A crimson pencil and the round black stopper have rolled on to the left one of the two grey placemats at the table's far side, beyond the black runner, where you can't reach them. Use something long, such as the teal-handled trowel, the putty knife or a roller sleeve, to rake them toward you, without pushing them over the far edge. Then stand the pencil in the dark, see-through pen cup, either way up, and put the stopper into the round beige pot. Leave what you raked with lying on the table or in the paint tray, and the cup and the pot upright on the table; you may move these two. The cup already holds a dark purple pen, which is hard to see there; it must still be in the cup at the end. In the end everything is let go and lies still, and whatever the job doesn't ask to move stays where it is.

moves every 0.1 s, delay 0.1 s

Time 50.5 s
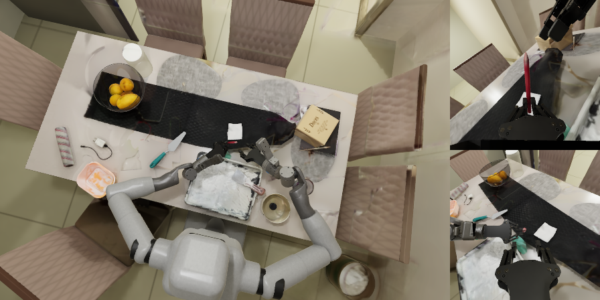C581 R524780299436553556574520565043e603750191 L508803309574523563553537424009e388760243

L508501498500500498492
L507501499501499498492
L505501499
L503501498
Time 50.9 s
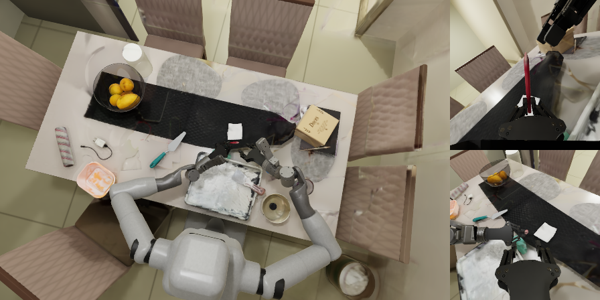C581 R524780299436553556574520565043e603750191 L511803309574520564555537425009e390762243

hold
hold
hold
R494506507499500501489
R489511513499500501489
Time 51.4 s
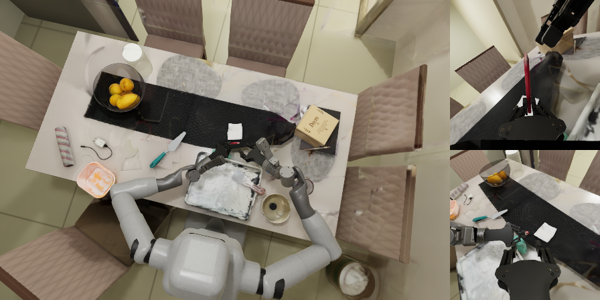C581 R523780300436553556574520565039e602751192 L511803308574520564555537425009e390762243

R490509510500499501493
R492507509
R493507509
R492507508
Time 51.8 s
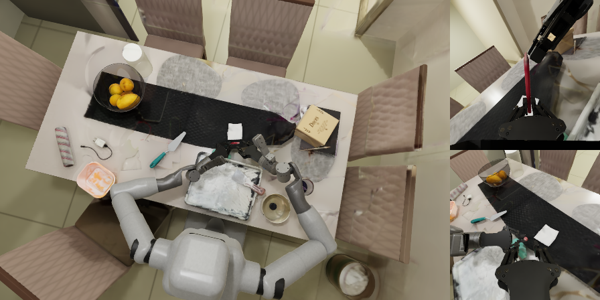C581 R520784304436553556573521565033e600753196 L511803308574520564555537425009e390762243

R494505506
R495504505
R495503505
R495504505
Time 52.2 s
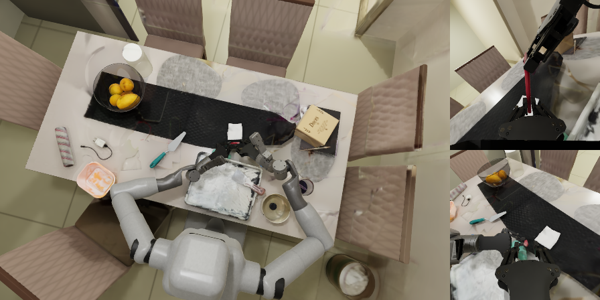C581 R517786306435553555573521565033e598754198 L511803308574520564555537425009e390762243

R495504504
R496503503
R498501502500500500467
R500500501500501500467
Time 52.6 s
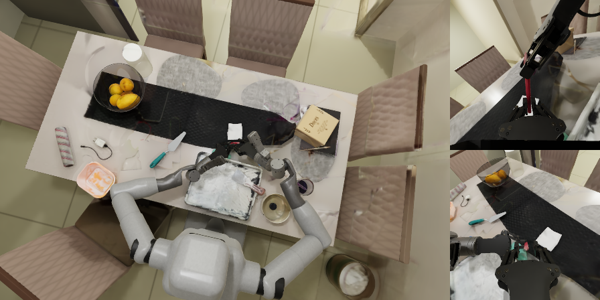C581 R515787308435553555573521565020e596755200 L511803308574520564555537425009e390762243

R500500501500501500480
R500500500500500501493
R500499500500500501493
R500499500500500500493
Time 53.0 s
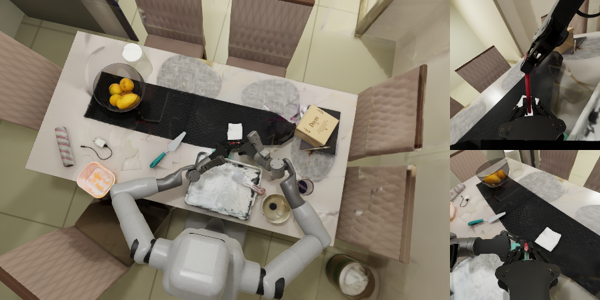C581 R516788308436552556573521565008e596755200 L511803309574520564555537425009e390762243

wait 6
L500500500500500499537
L500500500500500499537
L499500501500500500528
L500500501500500500509
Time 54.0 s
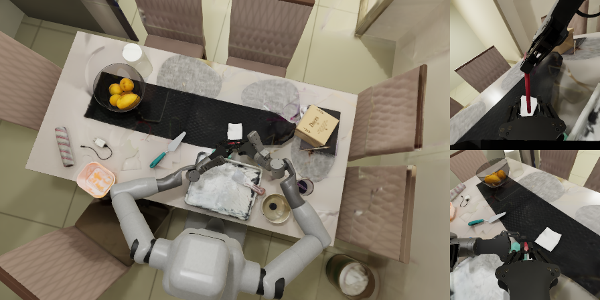C581 R516787308436553556573521565008e596755200 L511803308574520564556536425043e390762243

L500500500
hold
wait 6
L489497491
L478494481
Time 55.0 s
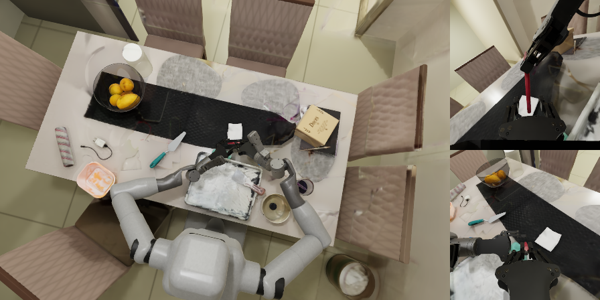C581 R516787308436553556573521565008e596755200 L510802307574519564556536425045e388761242

L472494476
L484497484
R513497494499501498493 L483497486498500499500
R527494488497502496493 L476494482498499499500
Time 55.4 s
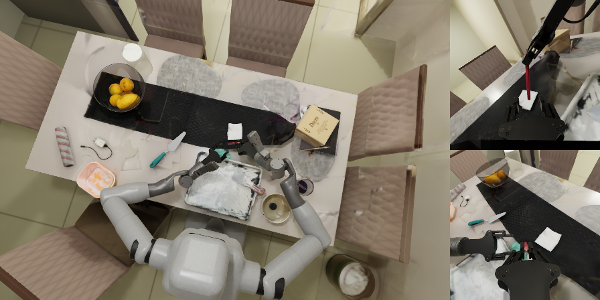C581 R517787307436554555573521565008e597754199 L502800300574519564556535425045e380756237

R534492487497503495493 L469494480497498500500
R520494492499502498493 L482497487
R520495491499502498493 L481496490496498499500
R526494487497502496493 L474493487494497497500
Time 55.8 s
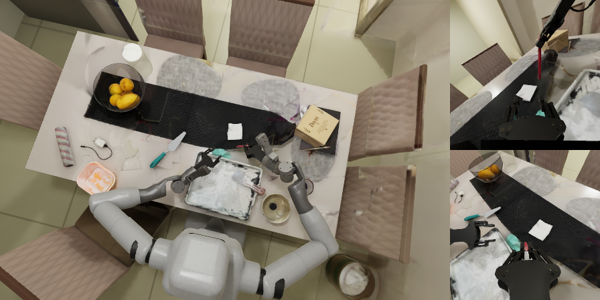C581 R527785303440558556576519562008e601750194 L493798295573521565558533425045e373751232

R534493486497503495493 L468491485494497497500
R519494492499502497493 L481494491496498499500
R520495491499502497493 L481494491496498499500
R526494487498502496493 L474491488494497498500
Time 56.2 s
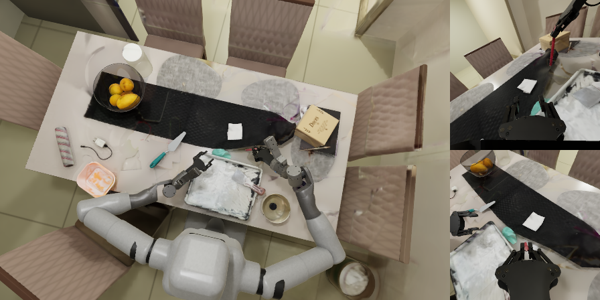C581 R537783298445563556579517558008e605746188 L483795291571523566562525425045e367743225

R534493486497504495493 L467491487493496498500
R519495492498502497493 L481494491496498499500
R520496491499502497493 L494499496
R527496486498502496493
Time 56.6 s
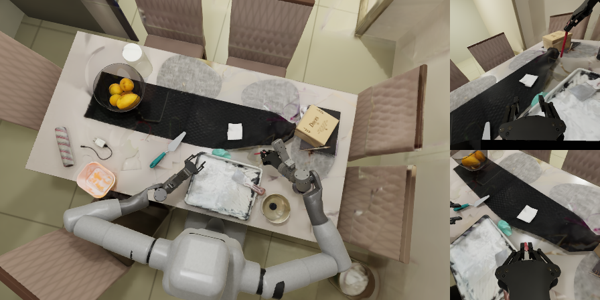C581 R547781294451567555582515555008e608741182 L474792287569526567565519426045e362734219

R534496484497503495493
R520497491498502497493
R520497491498502497493
R526498486498502496493
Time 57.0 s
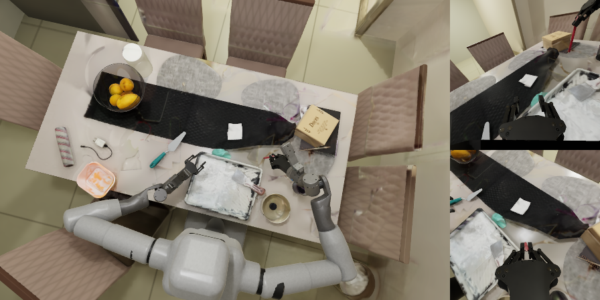C581 R558779288456572554585513552008e610736176 L474792287569526567565519426045e362734219

R534497484498504495493
R520498489498502497493
R520499489498502497493
R527500485497502496493
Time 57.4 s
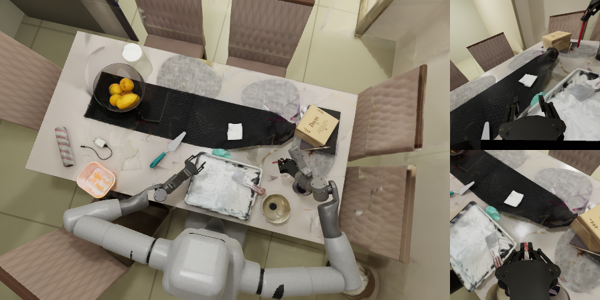C581 R568778283462575553587510549008e611732170 L474792287569527567565518426045e362734219

R533500482497503495493
R520501489498502497493
R520502488498502497493
R526503483497503497493
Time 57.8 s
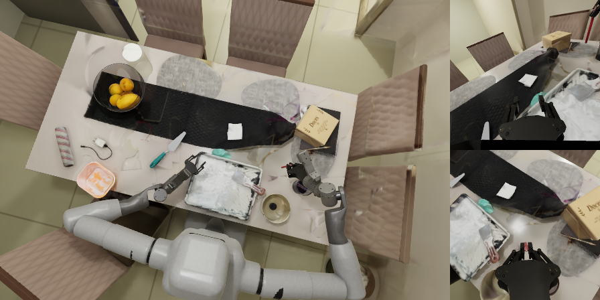C581 R577778278467579552589507546008e612728165 L474792287569527567565518426045e362734219

R533503481497504495493
R520503488498502497493
R519503487498502497493
R526504483497503496493
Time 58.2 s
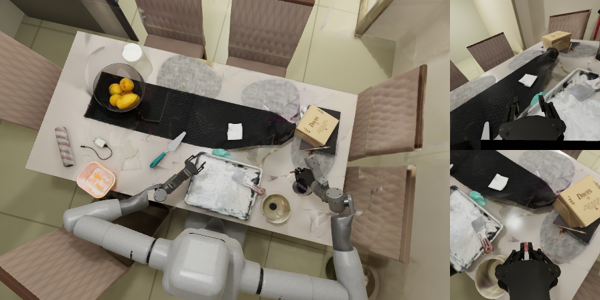C581 R588778272473582551591503542008e611724158 L474792287569527567565518426045e362734219

R530504481497503496493
R519504487498502498493
R516504489498502498493
R515504490497501498493
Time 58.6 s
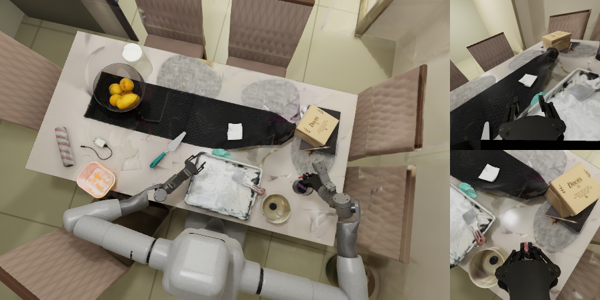C581 R596779267478584550592500540008e610721154 L474792287569527567565518426045e362734219

R516503490498502498493
R513502492499502498493
R511503493
R507503494498501499493
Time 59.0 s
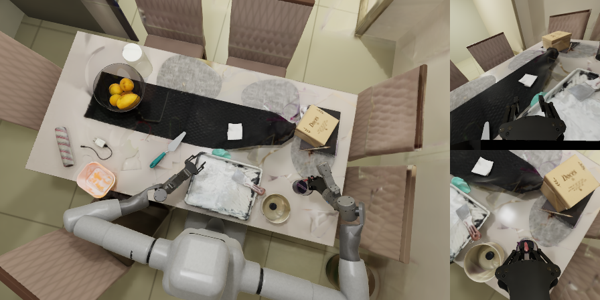C581 R602779263482586548592498538008e610719152 L474792287569527567565518426045e362734219

R508503494
R507502495
R508502495499501499493
R507503495
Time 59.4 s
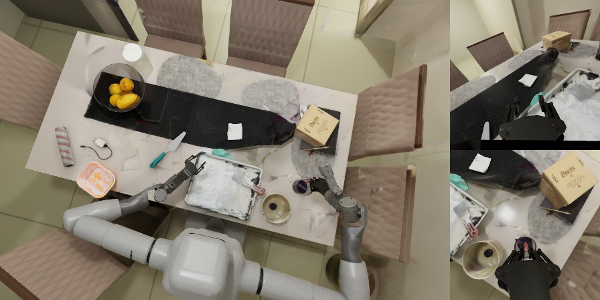C581 R604780262483586547593498537008e610719151 L474792287569527567565518426045e362734219

R504503496
R502502498
R501502499
R501502499
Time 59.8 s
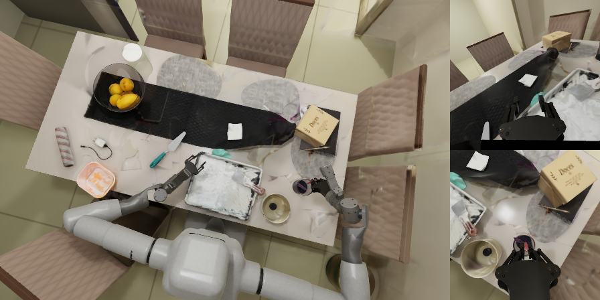C581 R606780261484587547593498537008e609718150 L474792287569527567565518426045e362734219

R501502499
R500502499
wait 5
R503515502
R506529504
R504523501
R501523499
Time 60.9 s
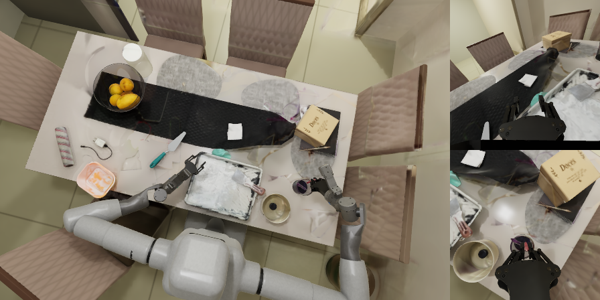C581 R607787262484587547593497537008e610719152 L474792287569527567565518426045e362734219

R501530500
R499534498
R499530498
R499526499
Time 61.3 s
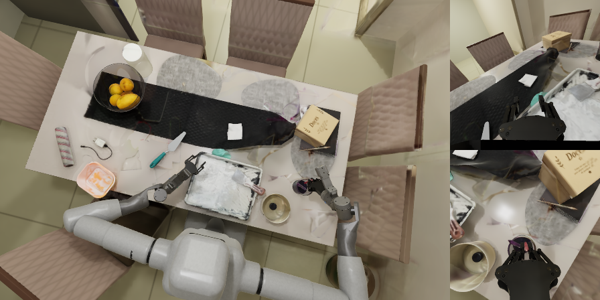C581 R608799262484587547593497537008e610721153 L474792287569527567565518426045e362734219

R500522499
R500518499
R500511499
R500509499
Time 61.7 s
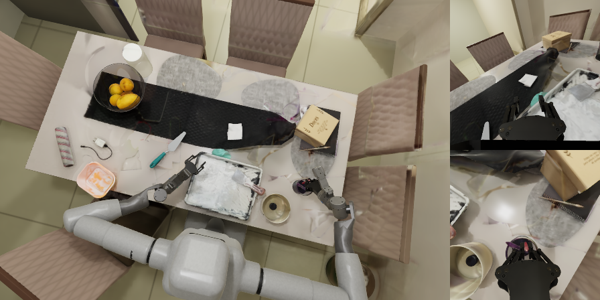C581 R607807261484587547593498537008e611723155 L474792287569527567565518426045e362734219

R500508501
R500509500
R500508500
R500508500
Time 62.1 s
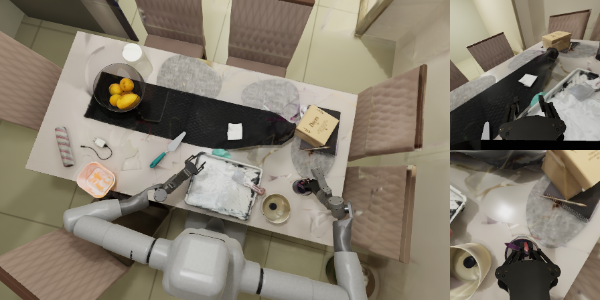C581 R607809262484587547593498537008e611724156 L474792287569527567565518426045e362734219

R500507500
R500506500
R500504500
hold
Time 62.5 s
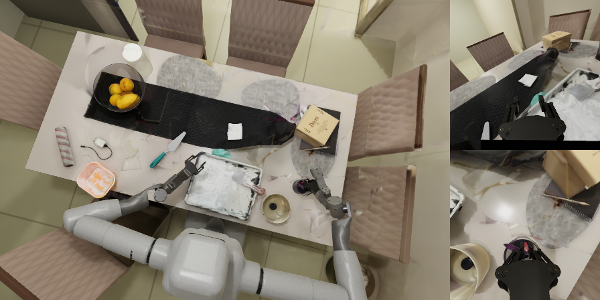C581 R607812261484587547593498537008e611724156 L474792287569527567565518426045e362734219

hold
hold
hold
R501500500500500499529
R500500500500500499529
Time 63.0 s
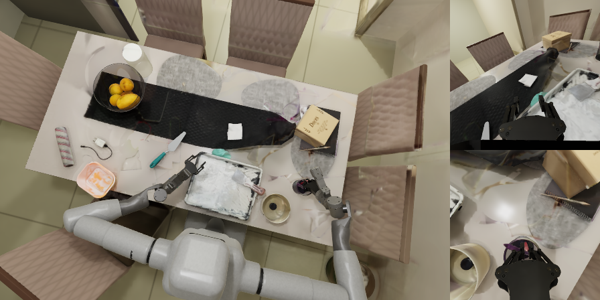C581 R608812262484587547593497537013e611724156 L474792287569527567565518426045e362734219

R499500500500500500522
R500500500500500500506
hold
hold
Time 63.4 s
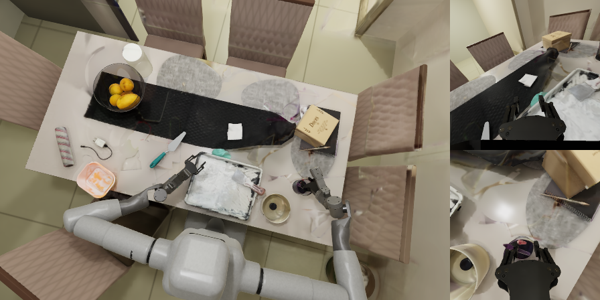C581 R608812262484587547593497537035e611724156 L474792287569527567565518426045e362734219

hold
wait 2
R502487492
R505475485
R507462486500500500530
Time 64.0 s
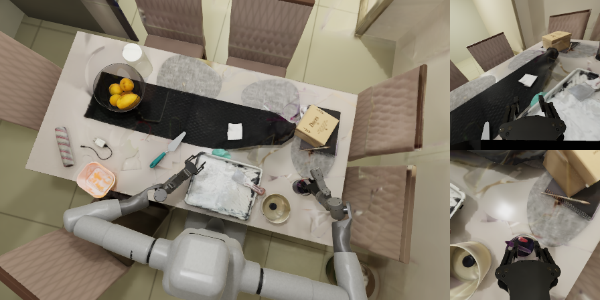C581 R608808258484587546593498537035e610721153 L474792287569527567565518426045e362734219

R506456489501500500530
R505449494502500499519
R503445496
R502465501
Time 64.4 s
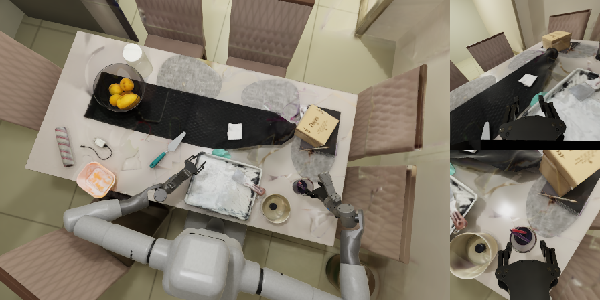C581 R610792254483587546593499537064e608715147 L474792287569527567565518426045e362734219

R502487503
R500498501
hold
hold
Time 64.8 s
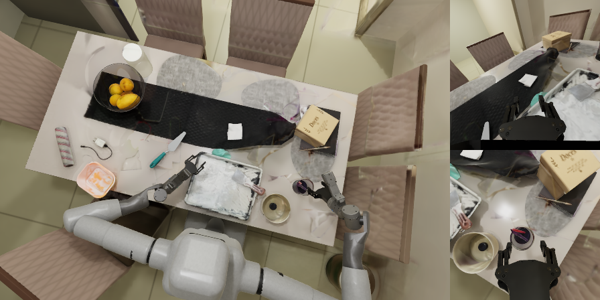C581 R610787254484587547593497537064e608714146 L474792287569527567565518426045e362734219

hold
hold
hold
hold
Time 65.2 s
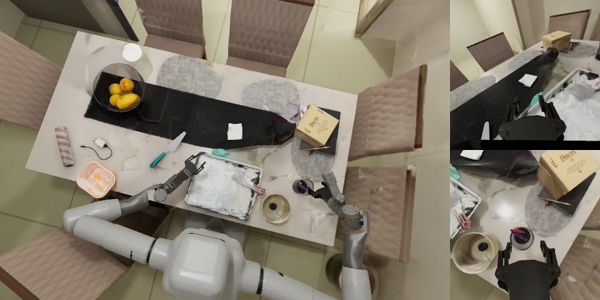C581 R610786254484587547593497537064e608714146 L474792287569527567565518426045e362734219

hold
hold
hold
hold
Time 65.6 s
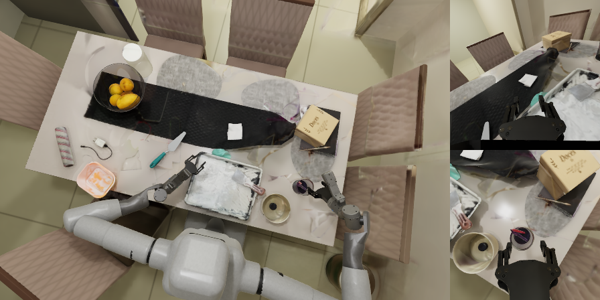C581 R610786254484587547593497537064e608714146 L474792287569527567565518426045e362734219

hold
hold
hold
hold
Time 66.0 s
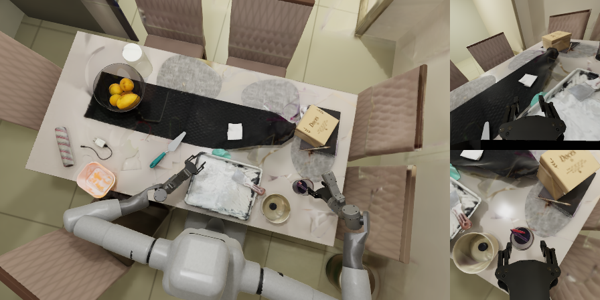C581 R610786254484587547593497537064e608714146 L474792287569527567565518426045e362734219

done
